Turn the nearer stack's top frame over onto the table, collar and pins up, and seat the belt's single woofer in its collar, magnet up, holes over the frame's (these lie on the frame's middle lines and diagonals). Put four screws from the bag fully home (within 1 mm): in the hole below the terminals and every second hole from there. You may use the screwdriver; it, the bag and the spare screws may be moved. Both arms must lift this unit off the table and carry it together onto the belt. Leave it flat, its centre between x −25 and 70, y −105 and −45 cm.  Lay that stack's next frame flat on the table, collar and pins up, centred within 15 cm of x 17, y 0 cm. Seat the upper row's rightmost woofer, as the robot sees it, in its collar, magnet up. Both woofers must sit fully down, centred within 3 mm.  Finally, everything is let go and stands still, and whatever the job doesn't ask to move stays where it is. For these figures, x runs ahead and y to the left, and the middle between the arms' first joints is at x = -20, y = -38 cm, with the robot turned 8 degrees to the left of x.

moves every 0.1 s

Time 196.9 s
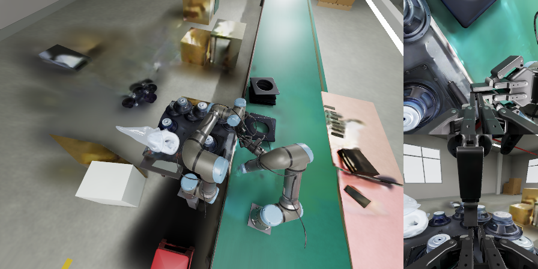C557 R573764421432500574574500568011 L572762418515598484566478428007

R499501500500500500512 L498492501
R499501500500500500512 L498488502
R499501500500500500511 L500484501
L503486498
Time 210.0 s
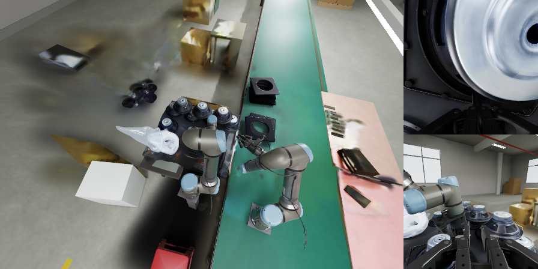C557 R573764421432500574574500568024 L523819457502598517400500509000

R500500500505500494500 L500500500500500500514
R500500500511500489500 L500500500500500500512
R500499500515500484500 L500501500500501500511
R500499500515500484500 L501502500
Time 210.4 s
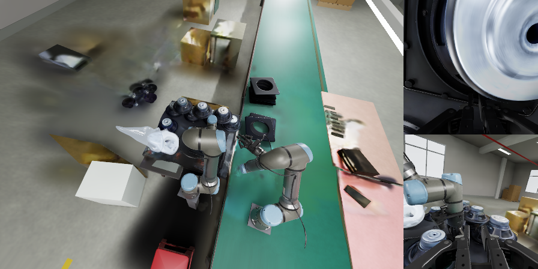C557 R573765421432500574572481566024 L523819458502598517400500509012

R500499500510500489500 L501502500
R501499500510500490500 L500503500
R501499500512500488500 L500503500
R501499500515500484500 L500503500
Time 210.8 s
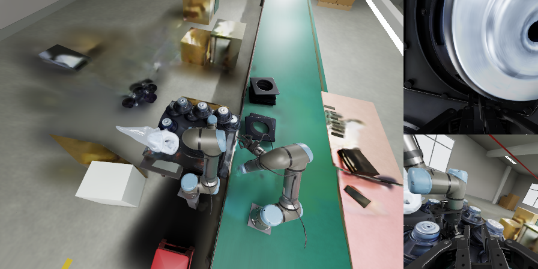C557 R573764421432500574568461562024 L523820458502598518400500509012

R500500500515500484500
R500500500515500484500 L500501499500501500493
R500499500515500484500 L500501499500501500493
R500499500510500489500 L500501499500501500493
